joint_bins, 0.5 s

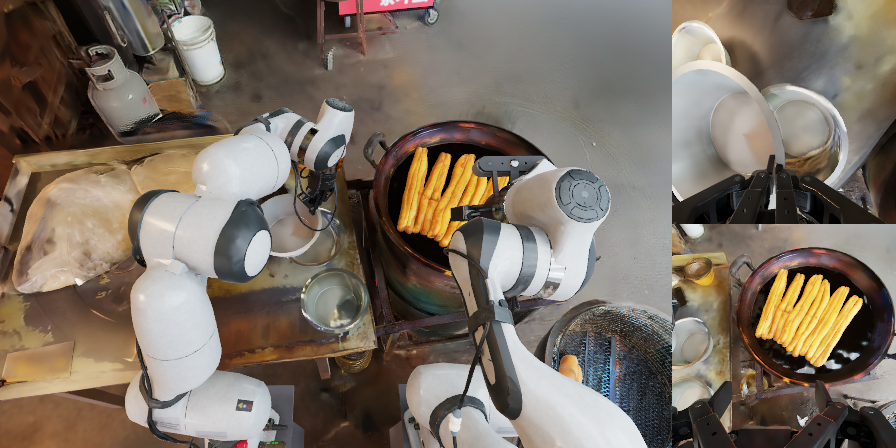R joints -5 -63 -6 -160 0 124 -9, 348 -304 448, 48 1 -88, 0 -100 -2, 90. L joints -8 24 -16 -105 15 111 -69, 537 72 196, -19 24 -95, 59 -75 -31, 5. Camera -95 -13 1162, 52 2 -86, -1 -100 -2

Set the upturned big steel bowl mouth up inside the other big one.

128 128 128 128 128 128 128 255 114 153 128 156 133 122 115 1
